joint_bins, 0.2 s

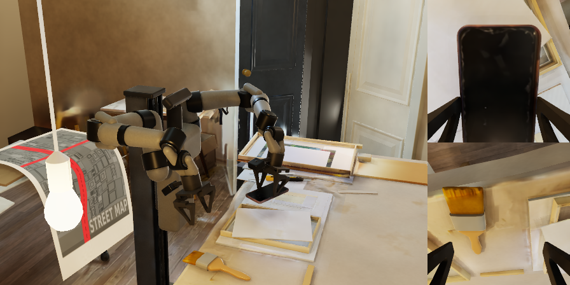R joints -112 95 -91 -102 -51 -75 -30, 309 -388 120, 26 -4 -97, 17 99 1, 88. L joints -95 21 -68 -96 28 37 -75, 438 -108 107, -13 -24 -96, -90 45 1, 73. Torso joints 458. Base. Camera 851 -1584 834, -36 87 -34, 92 38 0

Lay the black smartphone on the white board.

128 128 128 128 128 128 128 252 128 125 128 130 127 127 127 177 128 128 128 128
